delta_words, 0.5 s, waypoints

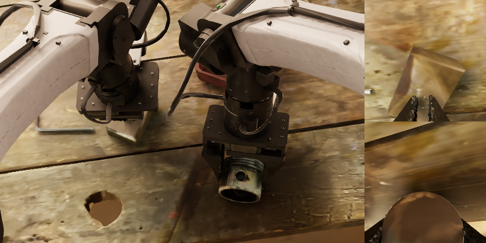R 20 734 273, -7 90 -43, 98 -1 -18, 55. L -133 722 368, 0 100 9, 100 0 -1, 13. Camera 761, -7 90 44, 100 8 0

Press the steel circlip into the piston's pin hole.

R close 40 L right 0 tipaway 0 close 9
